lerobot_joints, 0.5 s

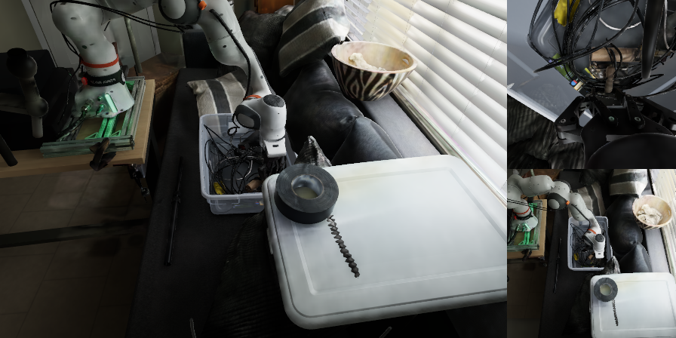R joints -11 70 -12 -90 28 158 3, 566 -255 -222, 0 0 -100, 70 71 0, 50. Camera 366 -1152 624, 11 75 -66, 99 -15 0
{"j1.pos": -11.4, "j2.pos": 70.0, "j3.pos": -11.5, "j4.pos": -90.2, "j5.pos": 28.5, "j6.pos": 157.6, "j7.pos": 2.7, "grip.pos": 58}

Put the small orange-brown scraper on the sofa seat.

{"j1.pos": -9.3, "j2.pos": 74.5, "j3.pos": -11.0, "j4.pos": -87.5, "j5.pos": 29.2, "j6.pos": 159.5, "j7.pos": 6.2, "grip.pos": 58}
